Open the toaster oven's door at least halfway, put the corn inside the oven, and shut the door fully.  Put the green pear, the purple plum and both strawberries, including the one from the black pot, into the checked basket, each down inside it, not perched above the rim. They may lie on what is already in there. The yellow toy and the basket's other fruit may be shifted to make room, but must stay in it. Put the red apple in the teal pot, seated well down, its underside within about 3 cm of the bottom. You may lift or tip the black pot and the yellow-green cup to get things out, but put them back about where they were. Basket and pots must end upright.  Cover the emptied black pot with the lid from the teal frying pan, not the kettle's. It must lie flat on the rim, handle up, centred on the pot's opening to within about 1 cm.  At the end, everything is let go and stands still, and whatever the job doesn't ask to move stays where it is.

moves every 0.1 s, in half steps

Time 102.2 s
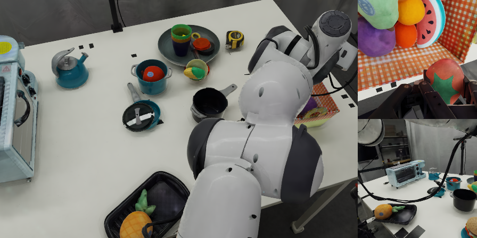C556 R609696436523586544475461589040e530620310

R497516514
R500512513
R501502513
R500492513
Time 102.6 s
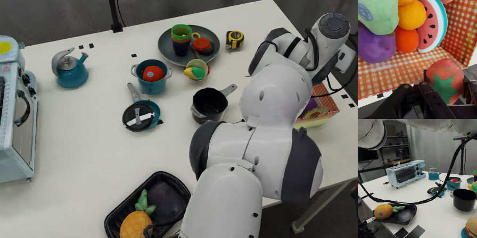C556 R609699437522587544476461589040e531623311

R499488508
R499488504
R500494500
R501498496
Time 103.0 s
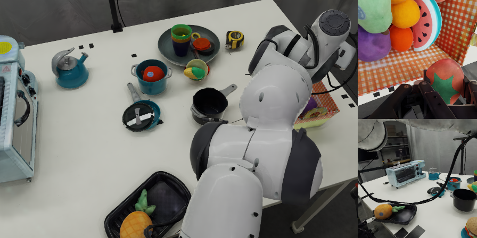C556 R609697439522587545476460589040e531624311

R502502494
R500502494
R500502496
R500502496
R500502496
R500502496
R500502496
R499502497
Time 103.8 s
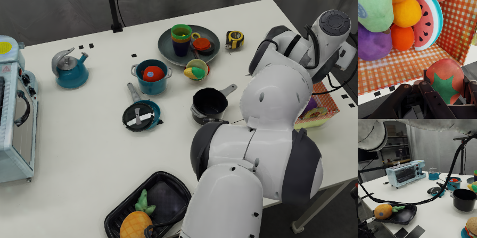C556 R609698439522587544476461589040e531624311

hold
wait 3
R500510500
R499522502
R501546503503502499490
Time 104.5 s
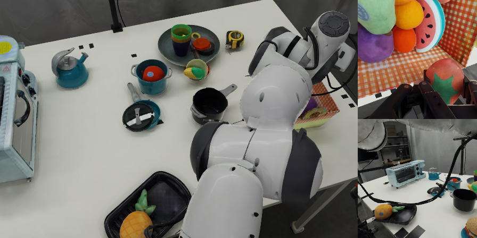C556 R608699438522587543476462589040e531624311

R504562508
R507552509504502495490
R509552510506500496490
R510544512506500496490
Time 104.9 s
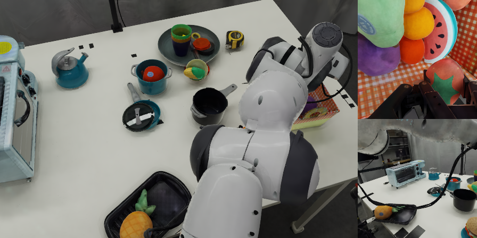C556 R608708437522588543477462590040e531628312

R510538512506500496490
R510526512506500496490
R511520515506500496490
R511518515505500498490
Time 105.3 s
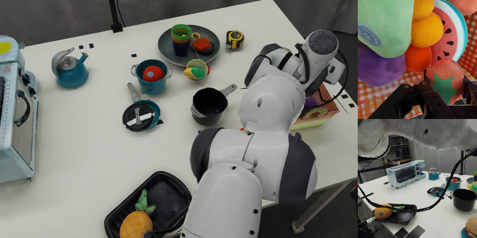C556 R608713437522588542477463590040e531630312

R511516515507500498490
R511516517508500496490
R513514518508500496490
R511516517506500496490
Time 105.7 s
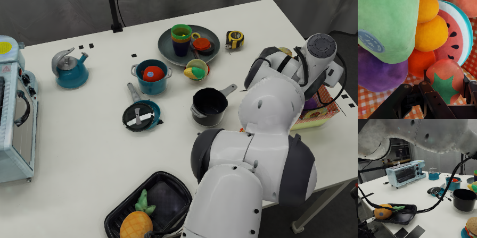C556 R608716437522588542477462590040e532631313

R511516517506500496490
R513512518508500496490
R513506518508500496490
R511504517507500498490
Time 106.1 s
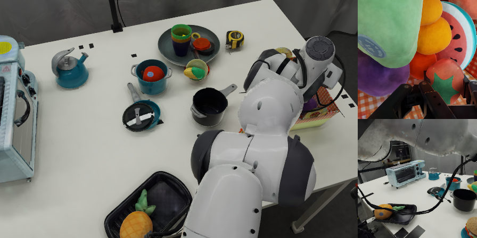C556 R608717437523588543477462590040e532633313

R511502517505500498490
R511500517505500498490
R510502514505500498514
R508502512505500498513
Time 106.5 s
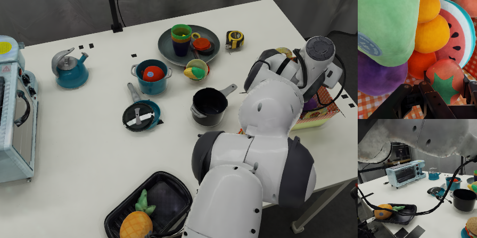C556 R608717438523587544476461589043e532634313

R507502509504500500513
R504502508503500499506
R500500504
hold
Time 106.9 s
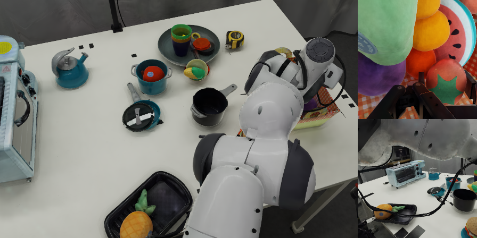C556 R609718439524586545476461589053e533636313

hold
hold
hold
hold
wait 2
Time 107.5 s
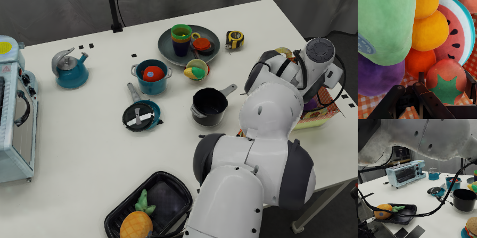C556 R609718439524586545476460589053e533636313

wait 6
R501500496
R501482496
R501464496
R500422496
R496386494
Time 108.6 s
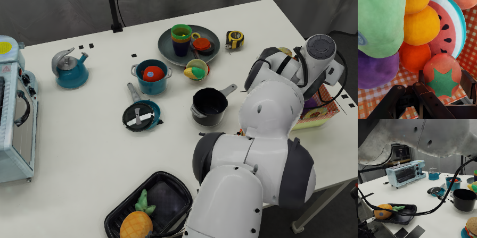C556 R610712441525585547476459588053e532633313

R471362485492494504500
R448352474487490506500
R409376459479480509500
R377404447474472507500
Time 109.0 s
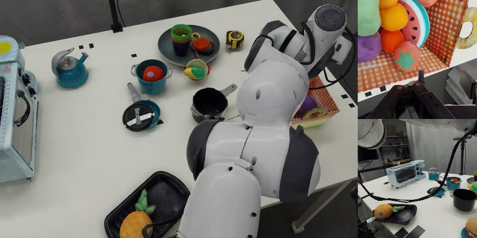C556 R603691442521586547473459587053e528620311

R353446436471466508500
R338476431469460508500
R332494428470458510500
R333498427470456510500
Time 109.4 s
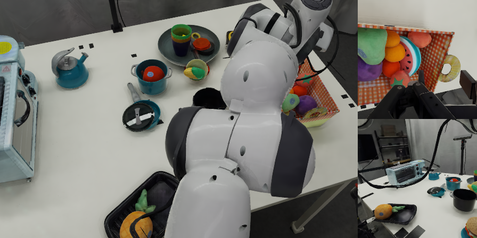C556 R580686437509592539460467586053e520606306

R335494427473456509494
R340488427475454510494
R341484429479454509495
R344482431481454510500
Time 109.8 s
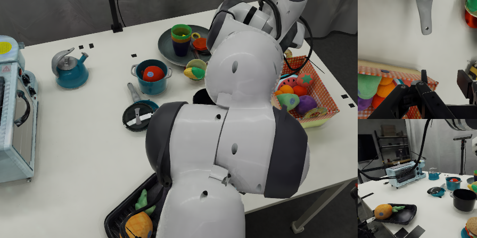C556 R555686431495595531445471579046e515597302

R346482431481454510500
R348484432483454511500
R349484435485454511500
R353484436487454512500
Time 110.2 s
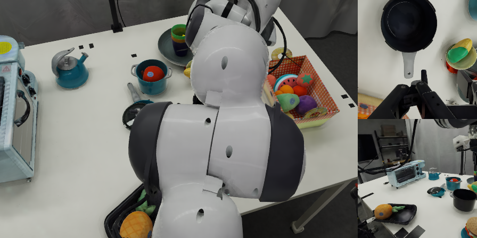C556 R530685424482596522432472568046e511591297

R352482438489454513500
R354480441490456515500
R352480444494456517494
R351478446495456519494
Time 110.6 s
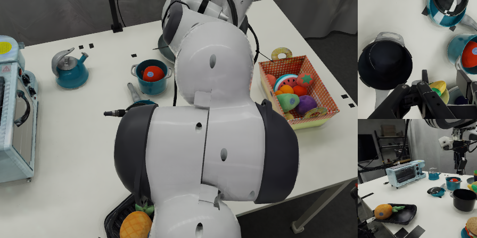C556 R506684418471595513422469554042e507588294

R351480448497456520495
R353478449499458521500
R354478450499458521500
R354478450500458523500
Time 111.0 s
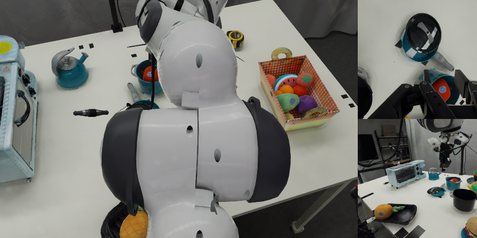C556 R481682411459591505416460538039e504586293

R356478452502458524500
R357478455503460525500
R357478455503460525500
R356480457505462526500
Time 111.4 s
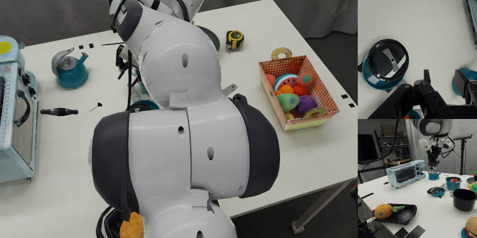C556 R457680405447585497417449521039e501586293

R355480458507462526494
R357482461509462527494
R358486464508464529494
R358488468508464529500
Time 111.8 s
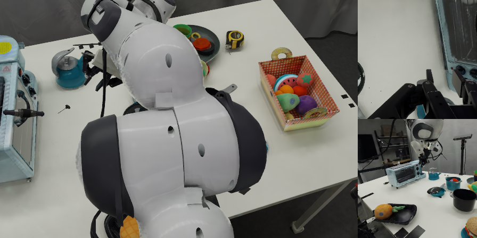C556 R433678398438577490422438505032e498586293

R367488473508466529500
R375488481511470528500
R392486491512474526500
R406484499511478523500
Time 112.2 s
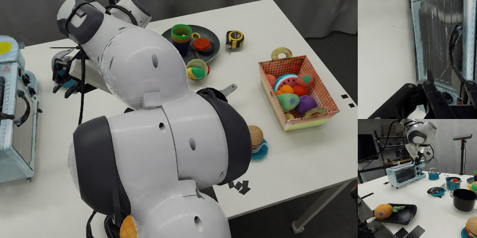C556 R414678391431570482430429492032e495589295

R429486507509484521500
R442486512508486518500
R465488519508492514500
R483488523507494509500
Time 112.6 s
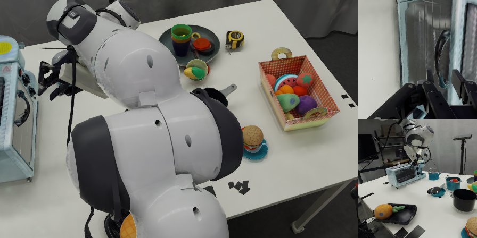C556 R405677389427566479436425487032e494591297

R493488525506496507500
R497488525505498504500
R497488525505498504500
R498490523505498504500
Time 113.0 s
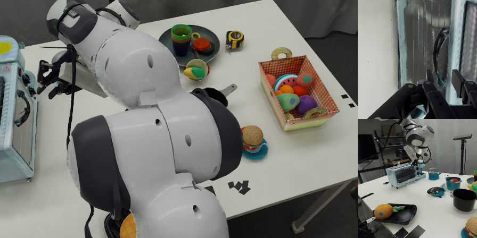C556 R405677390427565480436424486032e493591298

R497492518
R500496513
R500500504
hold
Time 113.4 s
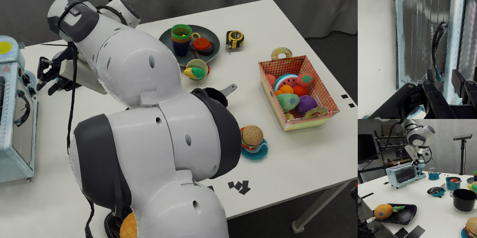C556 R404676393426564481438424484032e493592299

R503500497
R504498495
R504498495
R504498495
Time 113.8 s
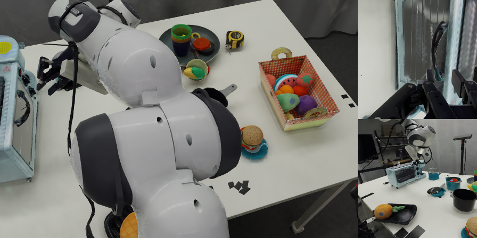C556 R404676393426564481438423484032e494593299

R504500495
R503500497
R503500497
R503500497
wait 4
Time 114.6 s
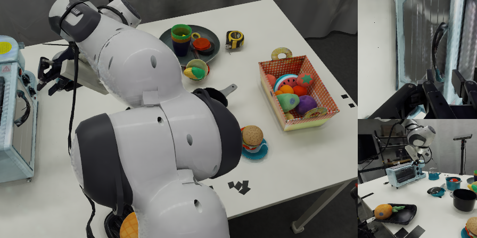C556 R405676392426564480438423484032e494593299

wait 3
R490508492
R480518486
R461536479500504500500
R448552474
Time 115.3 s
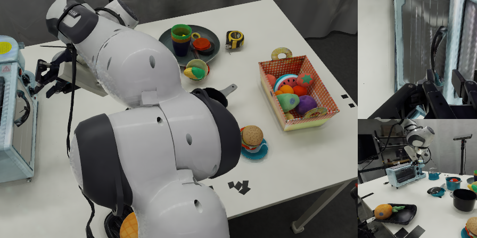C556 R402677390426564479438423484032e493593299

R453548482500506500500
R451548488502506501500
R454544498501506503500
R458538503501508503500
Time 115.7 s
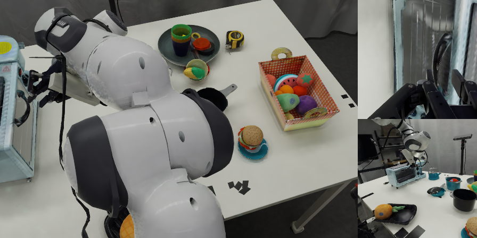C556 R397683386427565478437424484032e491593299

R459536506501508503500
R463534507501508503500
R465530508501508503500
R467528509500508504500
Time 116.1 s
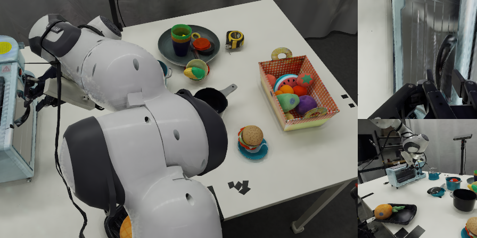C556 R393686385428566479437424484032e490595300

R469526510500508504500
R469524510500508504500
R469524510500508504500
R470522510500508504500
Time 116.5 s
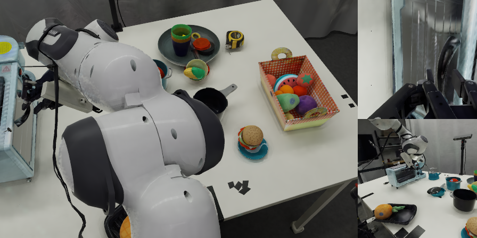C556 R391688384428566479436425484032e489596301

R474518512500508504500
R478514513502508505500
R479512516502508505500
R482512514502508505500
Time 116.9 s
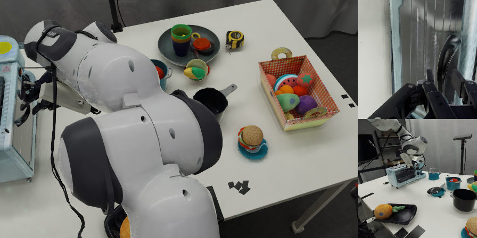C556 R390689385427565480437424485032e488596301

R485512511501504503468
R491510507501502503468
R495504507500502500472
R498498506500500500482
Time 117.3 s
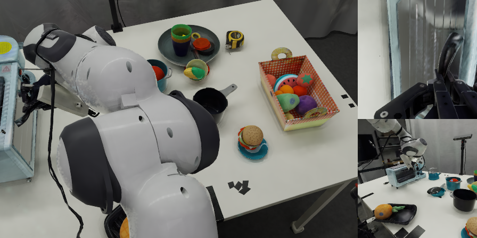C556 R388691385426564481438423486009e488597302

R502498505500500500491
R502498505500500500491
R502498505500500500491
R502498505
R502498505
R502498505
R502498505
R502498505
R502498505
R502498505
R502498505
R502498505
R502498505
R502498505
R502498505
R516502508
R527508512499500502491
R551518517500500506491
R574528524500500506491
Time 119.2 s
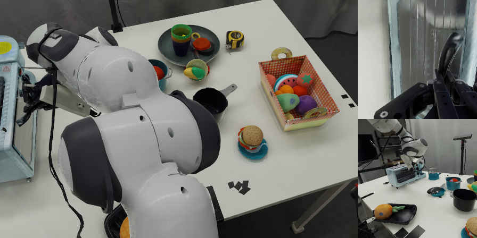C556 R390691386424563481439422485009e489598302

R591542526499500508491
R598554528497502507491
R591564526497502507491
R580568521497504507491
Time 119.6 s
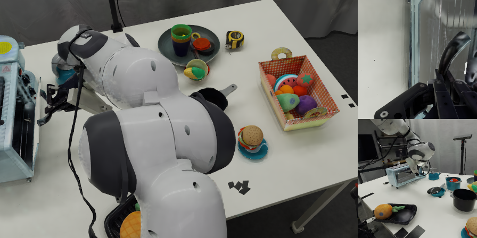C556 R403698389422559480442420486009e494601305

R565570516496502509491
R553570513496502509491
R533550508497500507491
R526548505498500506491
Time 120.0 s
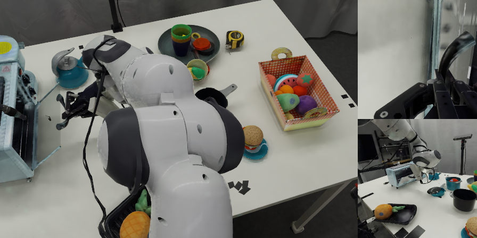C556 R411708392420556481445417487009e498606309

R518542503498498506491
R516540502497498507491
R511530500496500505491
R509526499496500505491
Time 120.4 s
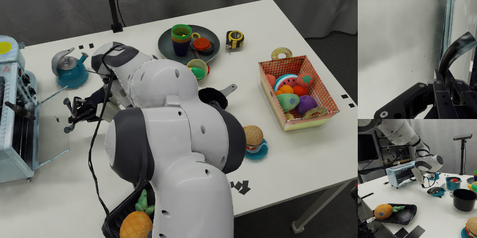C556 R413714392419555481447416487009e499610311

R504522500496500505491
R504518500496498505491
R503516499496498505491
R503514499496498505491
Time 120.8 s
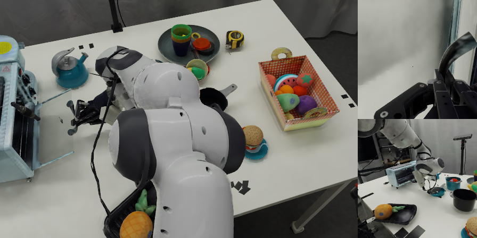C556 R414718392418554480448416487009e500613313

R501508498
R501506498
R501506498
R501504498
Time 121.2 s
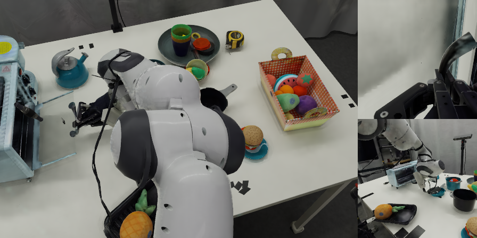C556 R415721393418553480448415487009e500615314

hold
R501496498
R499492497499500504517
R499490497499500504517
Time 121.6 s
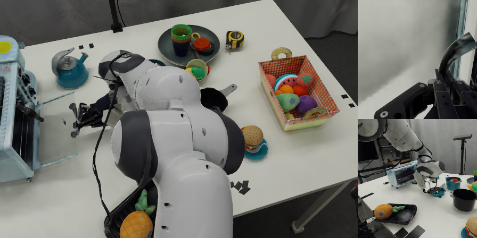C556 R415722393418553480449415488013e500616314

R499490497499500504517
R500490496497498503507
R496490494
R494490493
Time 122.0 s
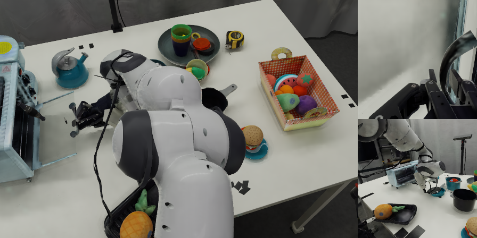C556 R415721393417552480449415488026e501616314

R496492494
R496496494
R498498495
R498500493
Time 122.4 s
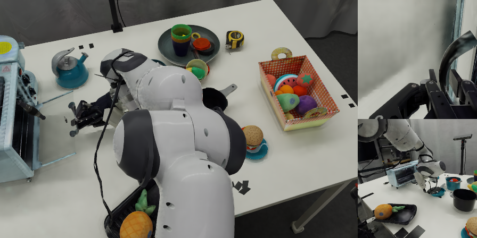C556 R415720393417551479450414488025e501616314

R500502496
R500502496
R500502496
R501502496
hold
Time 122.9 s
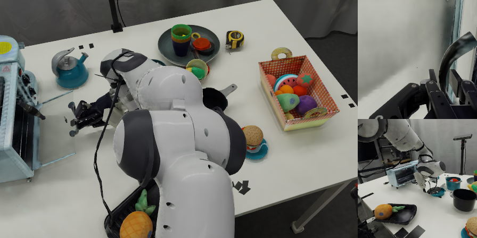C556 R414720393417551479450414488025e501616314

hold
hold
R515494501
R528486506
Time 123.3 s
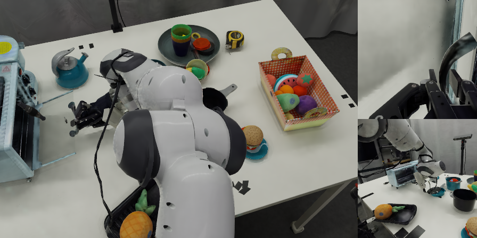C556 R415720392417551479450414489025e501616314

R558468516505500498500
R585450524508500495500
R604440537525496484500
R612438544540492474500
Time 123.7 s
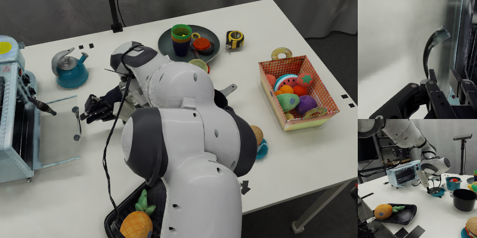C556 R425715397418554481448416484025e505613312

R608446543550486463500
R604456537557484457500
R602464536561482452500
R602470536561480450500
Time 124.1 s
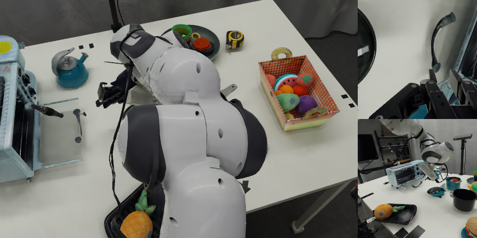C556 R438707405430571491437433461025e505603307

R606472538560478450500
R607474538558478449500
R609476539556476448500
R611480540555476446500
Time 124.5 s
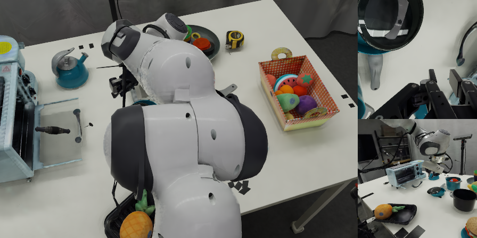C556 R451703412449586505430462440025e502596302

R610482542553474445500
R609486541551472444500
R608488543547470443508
R610492543545470444508
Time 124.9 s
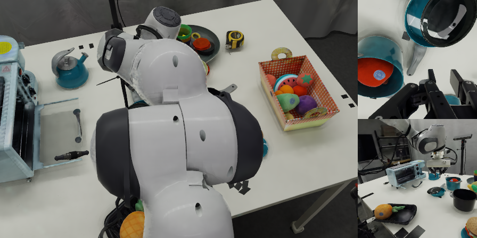C556 R466702420472594520432495427031e499593300

R609496545543470443510
R609498545542470441500
R609500545540470440508
R606502548538468439500
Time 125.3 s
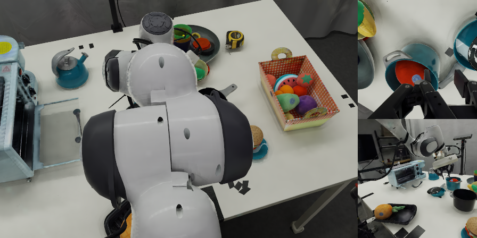C556 R481703427495593535446528420040e496593300

R601504551533470440508
R599506554531472439505
R589506553529476445507
R579504551526478448500
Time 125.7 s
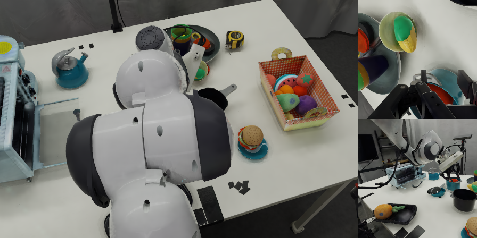C556 R496705433517586548469551420049e490596301

R565502548523482455505
R555496546521484461500
R540490543518486468500
R529486541515488476500
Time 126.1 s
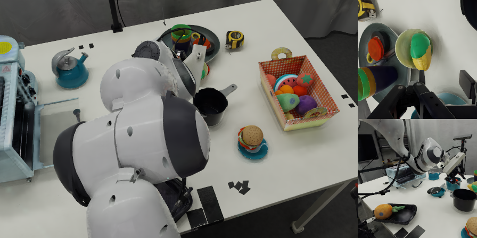C556 R504708436529579554484560421052e483601303

R517482534513492483500
R510480530511494489500
R503478525509494493500
R502478522508494496500
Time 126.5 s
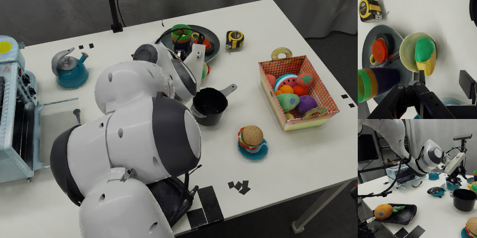C556 R505708438531577556488562422052e481603304

R501478520508496496500
R502480518508496496500
R503484516507496498500
R501492509
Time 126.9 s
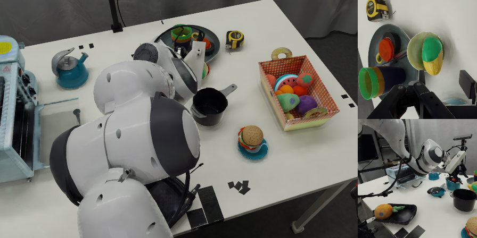C556 R506706440531575559490564424052e480603304

R500498504
hold
hold
hold
